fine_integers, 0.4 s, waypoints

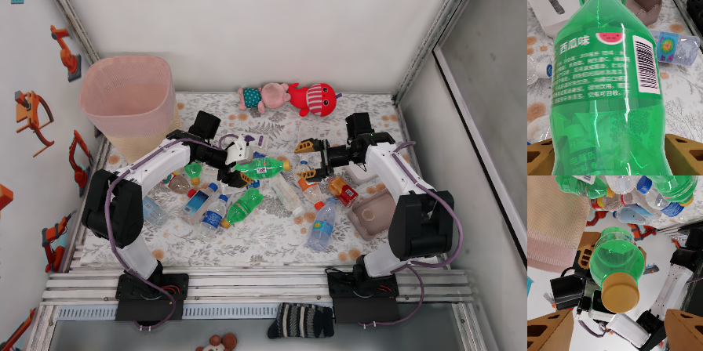R 292 -116 223, 2 94 -35, -95 -9 -30, 58. L 294 23 171, -8 -83 -55, -100 9 -1, 58. Camera -167 4 958, 49 -2 -87, -1 -100 2
29173,-11568,22333,-16239,11895,7999,5844,29377,2298,17145,15338,-16899,8310,5805

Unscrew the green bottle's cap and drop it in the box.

29202,-9135,21409,-16239,11934,7997,5956,29566,2389,17056,15336,-16998,8353,4906
